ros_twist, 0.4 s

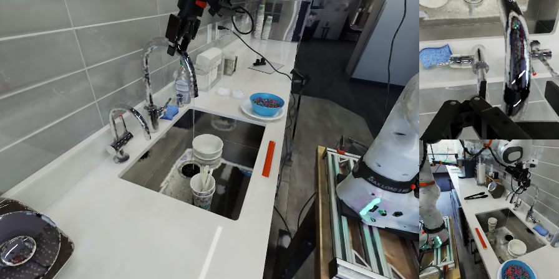R 641 -17 520, 32 12 -94, -2 99 12, 70. Camera 302 552 685, 28 -75 -60, -92 -39 6

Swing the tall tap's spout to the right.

twist: {linear: {x: 0.005, y: -0.044, z: -0.007}, angular: {x: 0.00, y: 0.00, z: 0.01}}
gripper: {position: 0.070}
